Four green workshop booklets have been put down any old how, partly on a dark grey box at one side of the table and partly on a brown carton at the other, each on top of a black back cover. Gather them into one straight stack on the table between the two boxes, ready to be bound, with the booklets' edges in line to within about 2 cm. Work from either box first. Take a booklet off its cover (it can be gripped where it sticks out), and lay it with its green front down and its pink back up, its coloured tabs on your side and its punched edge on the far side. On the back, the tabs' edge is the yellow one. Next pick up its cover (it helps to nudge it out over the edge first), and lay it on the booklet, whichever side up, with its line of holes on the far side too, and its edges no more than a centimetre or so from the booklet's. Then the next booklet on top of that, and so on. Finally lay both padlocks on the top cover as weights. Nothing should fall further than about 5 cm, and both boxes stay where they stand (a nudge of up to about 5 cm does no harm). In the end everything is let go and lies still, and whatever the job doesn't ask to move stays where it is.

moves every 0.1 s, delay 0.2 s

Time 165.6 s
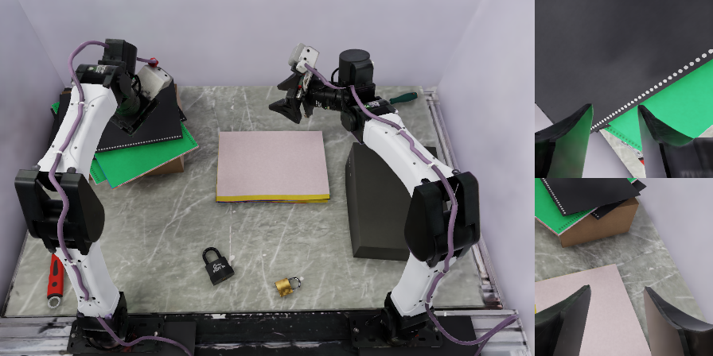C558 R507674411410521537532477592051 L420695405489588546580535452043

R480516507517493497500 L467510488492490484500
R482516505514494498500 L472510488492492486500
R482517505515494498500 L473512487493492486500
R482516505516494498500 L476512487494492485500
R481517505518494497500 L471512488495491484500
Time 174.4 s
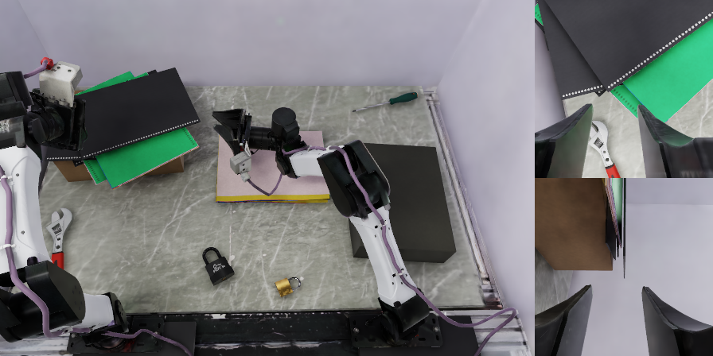C558 R471710419401501510499400500048 L405674384506564577597514481043

hold
hold
hold
hold
hold
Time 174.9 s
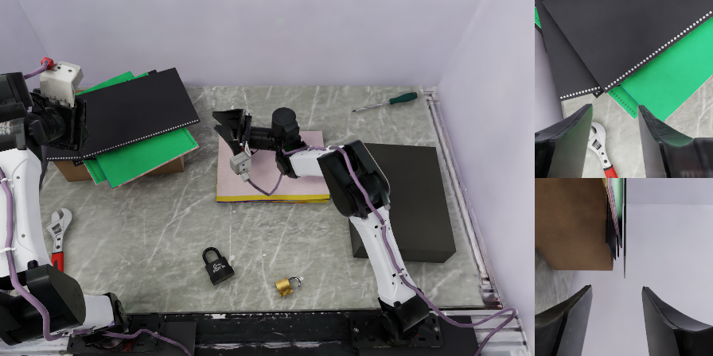C558 R471710419401501510499400500048 L406673384507563578597513481043

R497499500
R494499500
R486498501
R477497502
R467495502
R458492501
R459491501
R463491503501501501500
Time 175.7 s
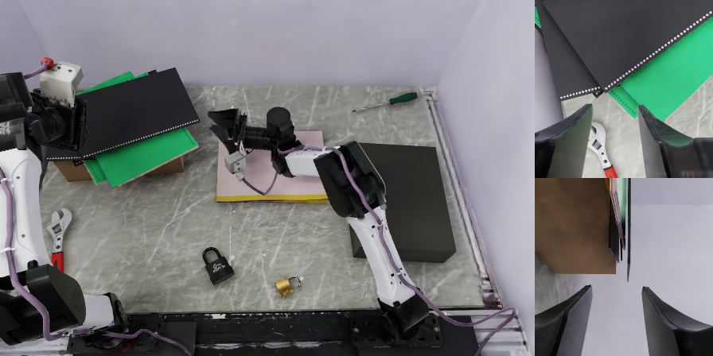C558 R466711420401502510499400501048 L406673384507563578597513481043

R474494505
R482495506500503501500
R488495505500503501460
R491494503501502501460
R492491501501501502463
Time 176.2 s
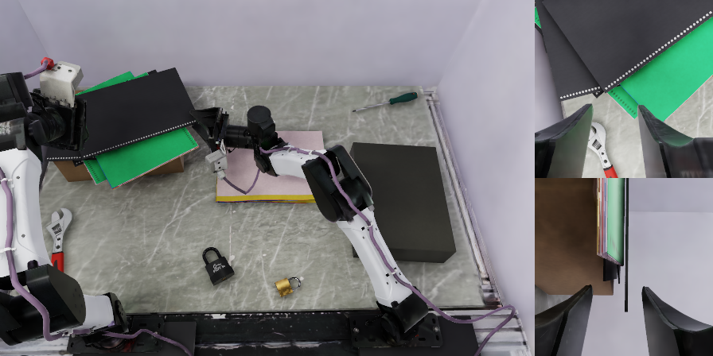C558 R456711421401502511498400501042 L406673384507563578597513481043

R492494499501500501491
R492495498500500501495
R492501498
R493499497
R494496497
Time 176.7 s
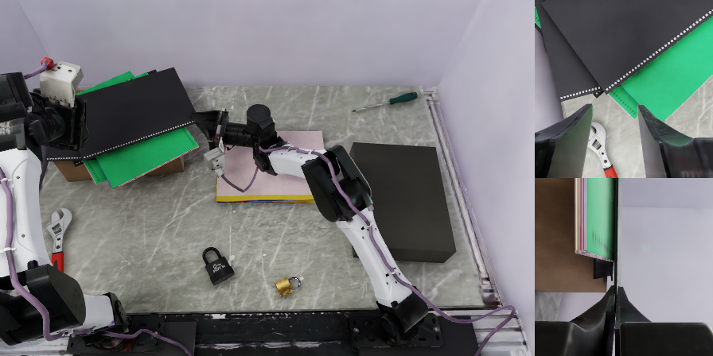C558 R456708422401500513500400499002 L406673384507563578597513481043

R497488497499498500498
R499480496
R500472495
R501464493500497500498
R501461492500497500498
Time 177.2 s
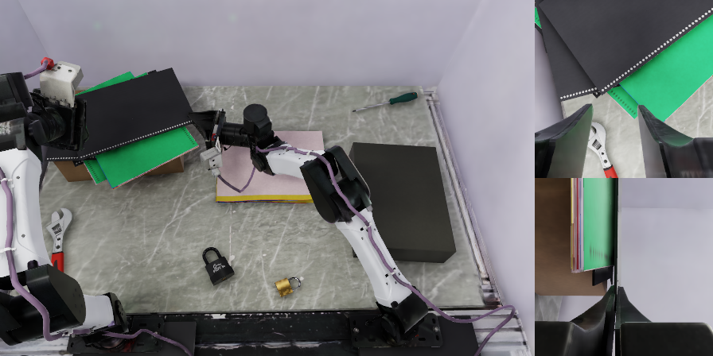C558 R455708422401501513499400500002 L406673384507563578597513481043

R501460492500497501498
R501463493502497502498
R501466493503497502498
R501467494503497503498
R501467494504497503498
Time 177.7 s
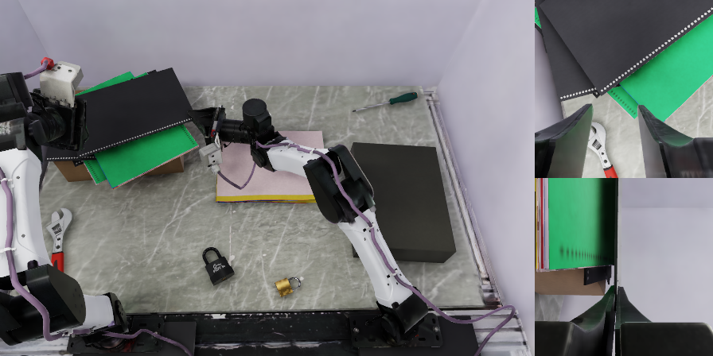C558 R455706421401504513497400504002 L406673384507563578597513481043

R501468494504497503498
R501468494504497503498
R501469494504497503498
R501472496504498504498
R501478498504499504498
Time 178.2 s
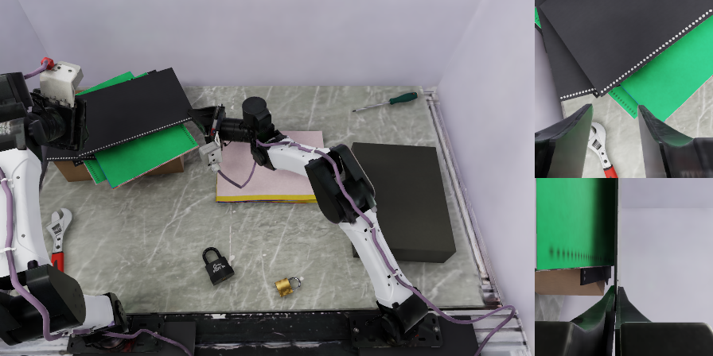C558 R455704421401505512496400505002 L406673384507563577597513481043

R500488499503500503498
R500496501503500502498
hold
hold
R501501502
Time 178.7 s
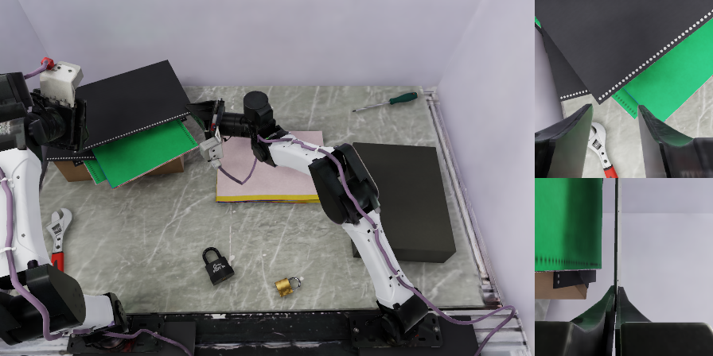C558 R455698420401502511498400502002 L406673384507563577597513481043

R500503502
R500504502
R500505502
R500506502
R500505502
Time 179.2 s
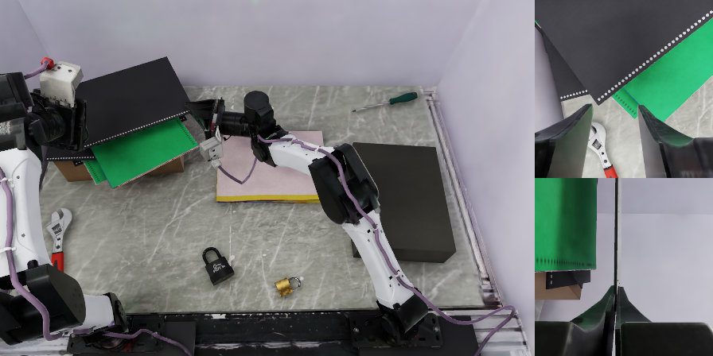C558 R455696420401500510500400500002 L406673384507563577597513481043

R500505502
R500505502
R500505501
R500506501
R500506501
R500506501
R503503502496501498498 L504500500502502501500
R505501504494501498498 L507501499504503502500
R510494508488502497498 L515503498508507505500
R516486512482503497498 L521501497513510508500
R521475513476504497498 L526495498520514511500
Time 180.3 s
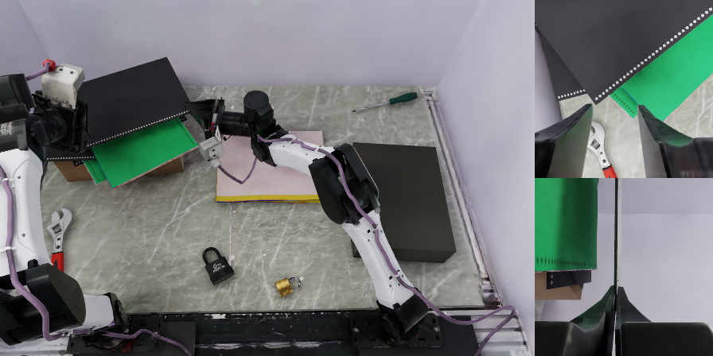C558 R455696420401501510499400502002 L407676384508564576597513480043

R527465515473505497498 L527490501525516512500
R531454512471506498498 L527489505528517513500
R531445507471505499498 L528489508529518513500
R530446500470505500498 L529487509530518513500
R529452497469504499498 L530485508530518512500
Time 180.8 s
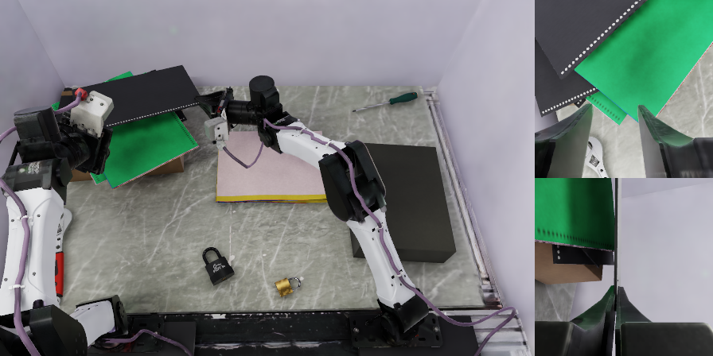C558 R461695426402509515495404528002 L417682380514553583591526468043

R529461492467503499498 L530483506531518512500
R530465490466503499498 L530482504531518512500
R532469487465503499498 L530483502531518512505
R532467485465503500498 L531482500531518512505
R532465481466503501498 L532482498532518512505
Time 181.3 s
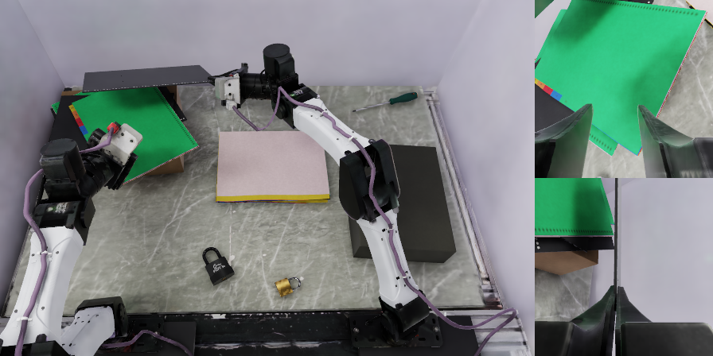C558 R470682429403515518498418557002 L428686379527534590579546459043

R532465478466503501498 L533481496532518513500
R532467475466503501498 L533481495532518513500
R532467473467504502498 L533480493532517513500
R532471472466504502498 L533481492532517512500
R532474471466504502498 L533482490532516512500
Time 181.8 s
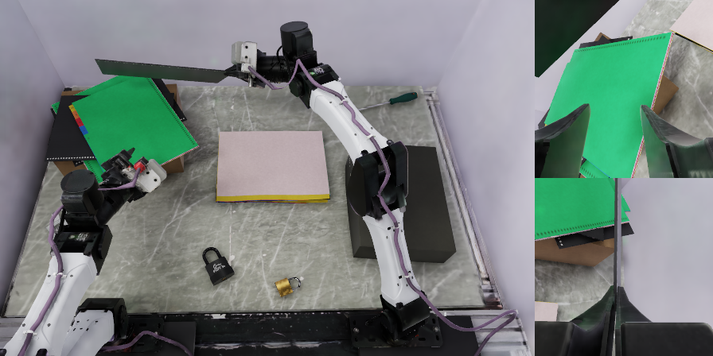C558 R481675429404522518503443582002 L439689378543515589562567459048

R531473470467504503498 L534481489533516512500
R531475470467504503498 L535483488533516512500
R530479468467505502498 L535483487533516511500
R529477468467505503498 L534484487532515511500
R528479467468505503498 L531481486531513509500
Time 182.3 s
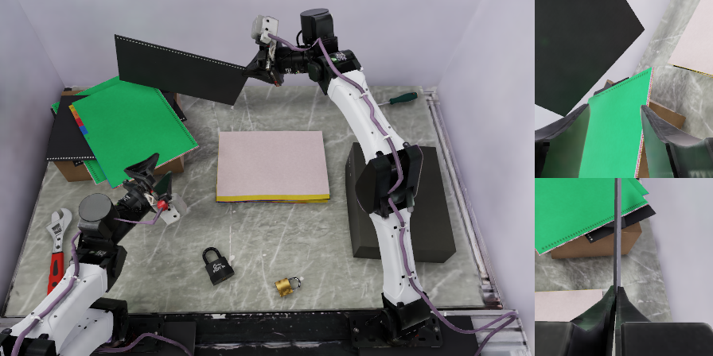C558 R491670425405527518511475596002 L452691374560498580544584469048

R528480467467505504498 L527479485530512508500
R528480466468505504498 L519475486527509505500
R527477466469506504498 L513476488522506503500
R526477466470506504498 L507477491517504501500
R524477466470506505498 L503481492512502500500
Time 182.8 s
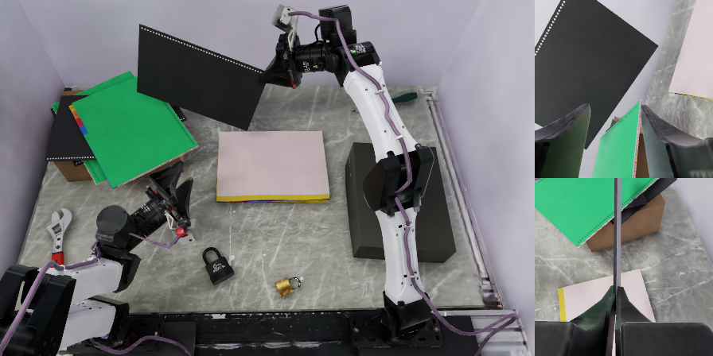C558 R500670421407531517520508598002 L463694372572491569530593481048

R523478466470506505498 L501487494508502500500
R523480466470506506498 L501491495505501500500
R522484466469506506498 L501493495504501500500
R521487466468506506498 L501494496504501500500
R519490466467506506498 L500494496504501499500
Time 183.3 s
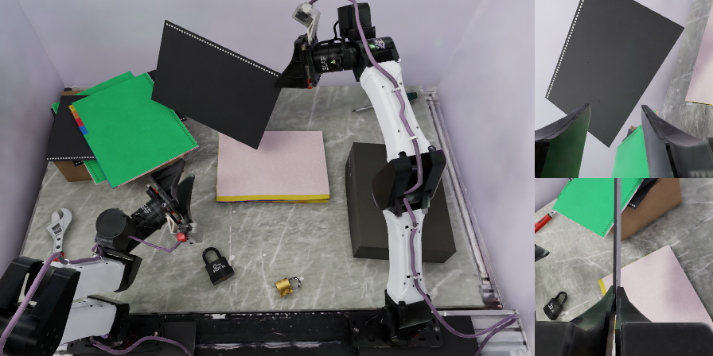C558 R510668415408535517531541586002 L464690371574484566529595491048

R518492467467506506498 L500495497
R517494466466505506498 L500497498
R517493466467505507498
R516493466467505507498 L500503501
R515493465467506507498 L500504501
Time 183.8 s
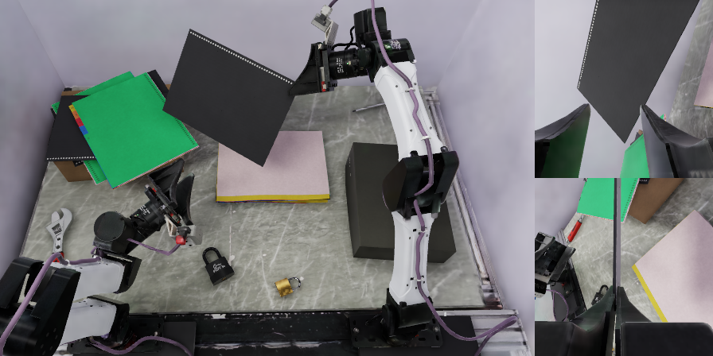C558 R517669410408537515538568563002 L464687369574480564529596495048

R513492465468506508498 L500504501
R512492464468506509498 L500503501
R511492464468505510498 L500502501
R510492467469505510498
R508492468471504511498
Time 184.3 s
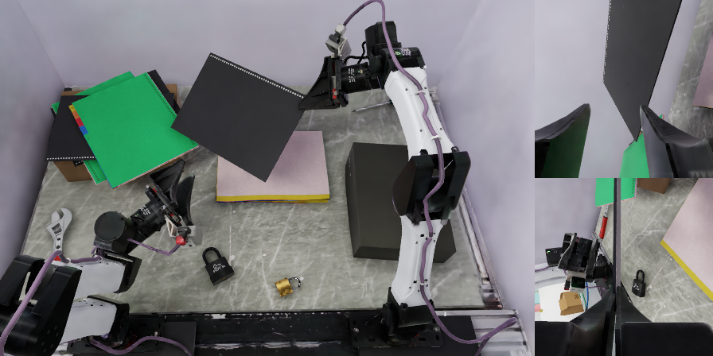C558 R523673403408538512540586531002 L464688369575481564529596494048

R507493468472504510498
R505491471477503510498
R503487476483502509498
R501484481490500508498 L503498503
R500483484494499507498 L506497505
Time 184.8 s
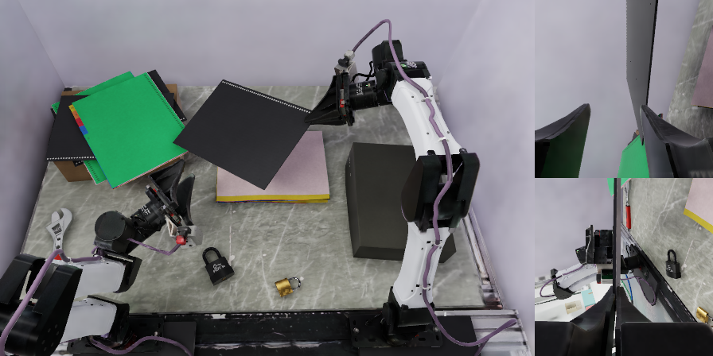C558 R526676396407536508536593500002 L464688369575482564529595494048

R500484486496499507498 L513495512
R500485486497499506498 L517492519
R501486486497499506498 L513489520501497500500
R501486486497499505498 L510488521502495500500
R501487488498499505498 L507490519502495500500
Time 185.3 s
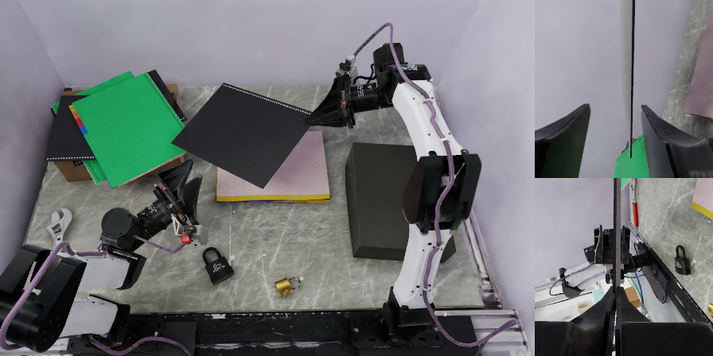C558 R526676395406534507534594495002 L469689371577483562529595491048

R500490492498499504498 L508492520502496501500
R500497495498499502498 L507493519501496501500
R500502498 L506492516502496501500
R500505500 L505492514502496501500
R500505501 L505494514502496501500
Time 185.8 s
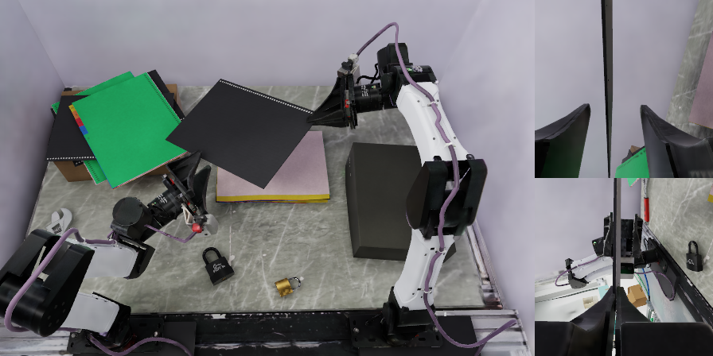C558 R526671392405529506529596495002 L473687375576482562530595491048

R500505501 L505494515502496501500
R500505501 L504493514502496501500
R500504502 L502492512502497501460
R500504502 L501492510503497501460
R500504502 L500493509502497501462
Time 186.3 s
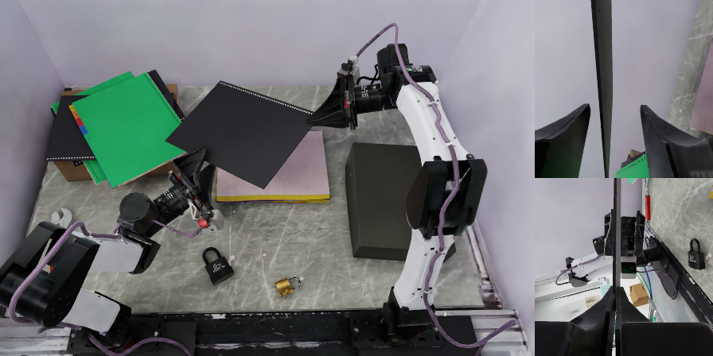C558 R526671391405529505529595493002 L476687377576483563529595491048

R500503502 L501495507502498501491
R500503502 L500497507
R500502503 L500497507
R500502502 L500497506
R499501502 L500497504
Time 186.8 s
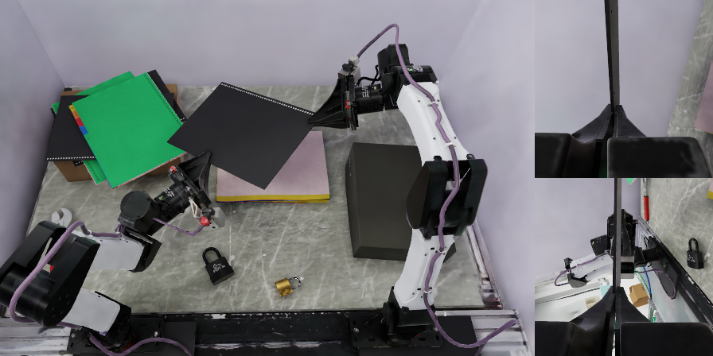C558 R527671391405530506530595493002 L476686378575482563529595492002

L499497503
L499497503
L499498502
R498500500 L499498502
R498500500 L499498502
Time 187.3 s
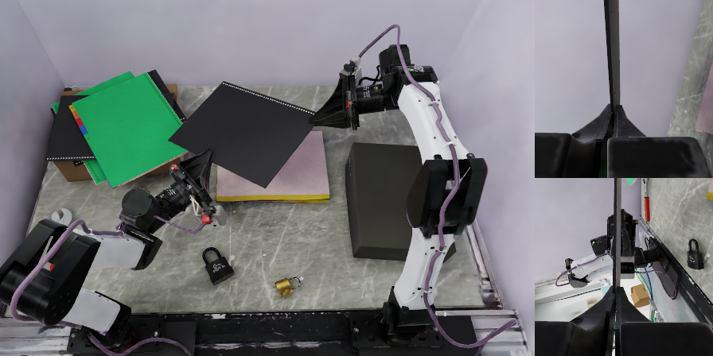C558 R527672392405530506529595492002 L476686379575482563529595493002

L499499501
L499499501
L499498501
L499498501
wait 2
R499501499
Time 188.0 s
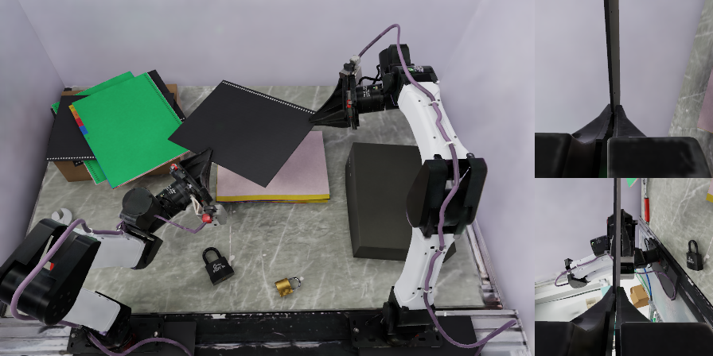C558 R527672392405529506529595493002 L476686380575482564528596493002

R499501499
R499501499
R499501499
R499501499
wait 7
R499501499499500500540
R500501499499500500540
R500500499499500500540
R507499504500502501513 L502501497
R510499506500503501509 L503501496
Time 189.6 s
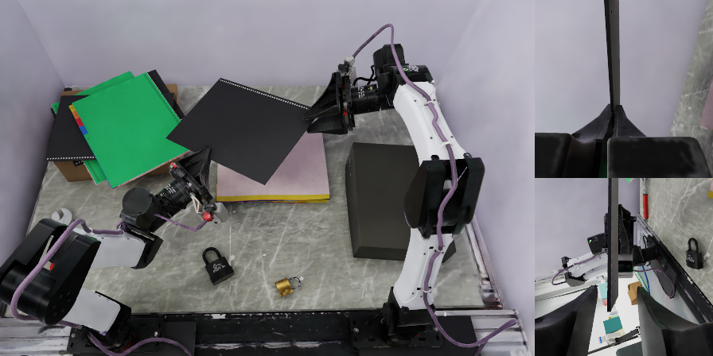C558 R524672391405531504530595494041 L476685380573482565529595494002

R509499506500503501500 L503501496
R507499505 L503501496
R503499502 L502501497
L502501497
R500499500 L501501497
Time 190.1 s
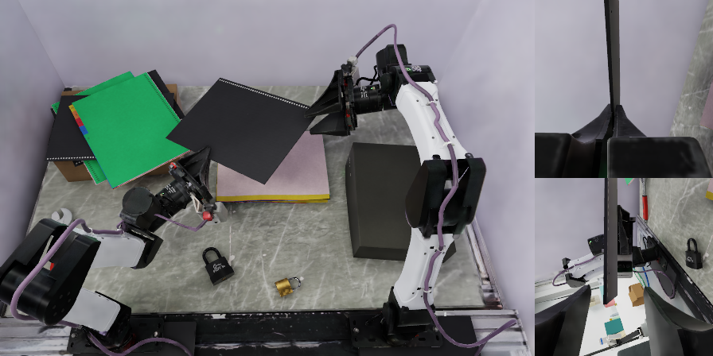C558 R526672391405531505530595493051 L476685380573482566529595494002

L501501498
R504498499
R508497499
R516494498
R523491497
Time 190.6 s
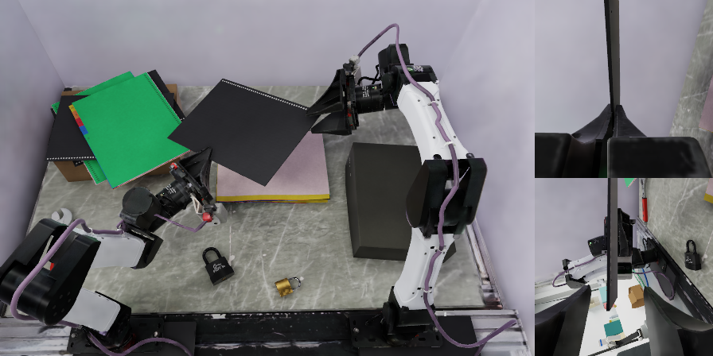C558 R527672392405531506530595493051 L476685380574482564529596494002

R527488495503500499500 L504501498500498503498
R528487489504500498500 L508501498499498505498
R523488482508500495500 L516503498499495510498
R521488479513501491500 L519505501498491515498
R518488476518502487500 L523507509496486519498
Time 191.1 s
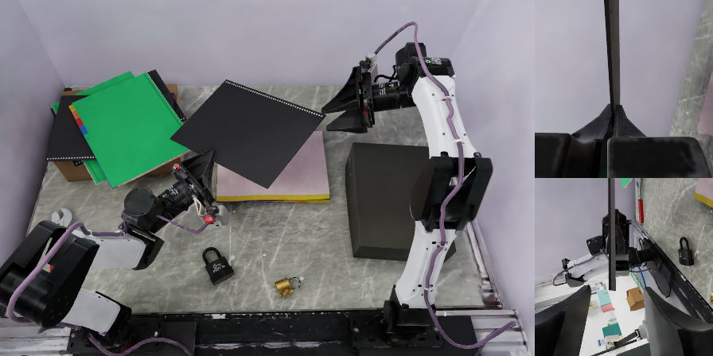C558 R536670393406532509532595494051 L478685378576483563528596493002

R517486472522504484500 L523508515495482521498
R517487472524505482500 L522513525492477520498
R516490477526506481500 L520521531488474519498
R516495483525507481500 L520531535485472515498
R517500487524508481500 L519535536484471512498
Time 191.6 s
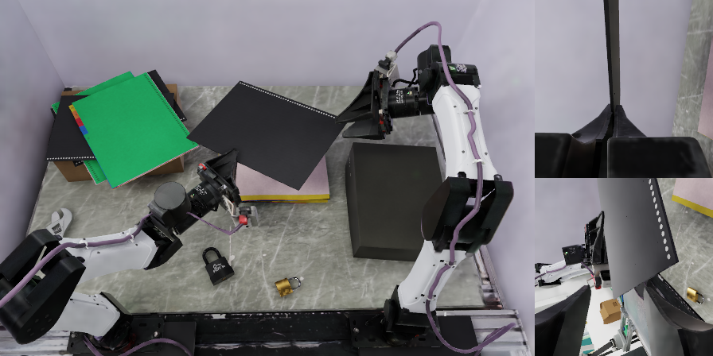C558 R542667384411542520544590508051 L492684378572496570513599492002

R514502494519506485500 L509529528488476508498
R513502497518506486500 L508530522489477504498
R513501499517506487500 L509531516490478502498
R512503498515506488500 L512528514491480501498
R511499498513505490500 L512535508492481503498
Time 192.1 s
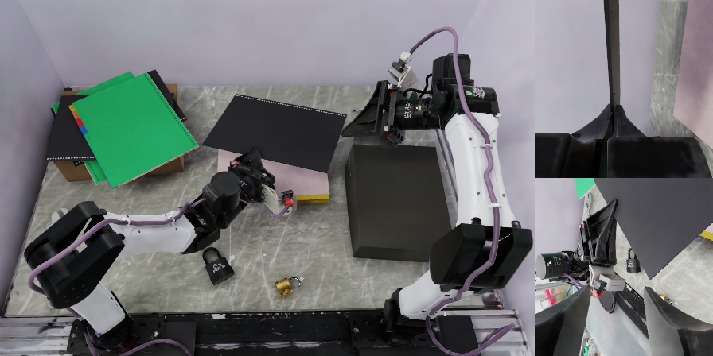C558 R546665377420549535558578523051 L502694387553515584505598479002

R510497500512504491500 L506539505493481505498
R509499501510503492500 L503539503495481506498
R507502502508503493500 L498538502496483507498
R506501502506502495500 L494531501498485507498
R505499503506501496500 L493522501499488506498
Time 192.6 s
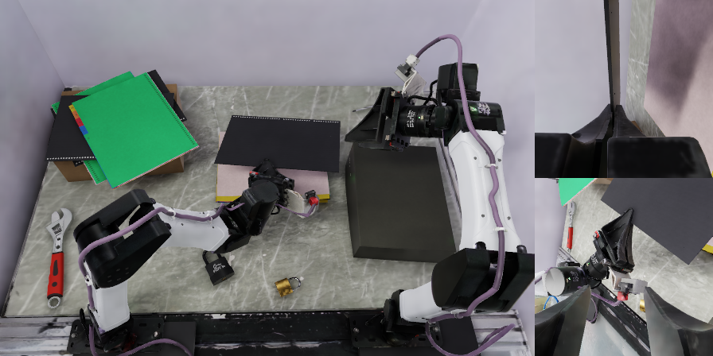C558 R548666375426551543565570528051 L508709388536525590505596471002

R505498503505501496500 L494516502500490504498
R504499502505501496500 L495511503501492503498
R504499502504501496500 L496510503501493503498
R504498502504501497500 L497509503501494502498
R503498501503500498500 L499507503501495502498
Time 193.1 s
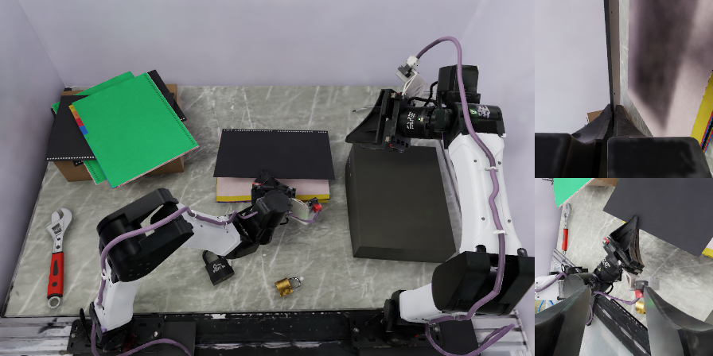C558 R548666376427552545567569529051 L507717387527529592502595469002

L499506503502496501498
L499504504502496500498
L500503504502496500498
L499503503502496500498
L500502503502497500498
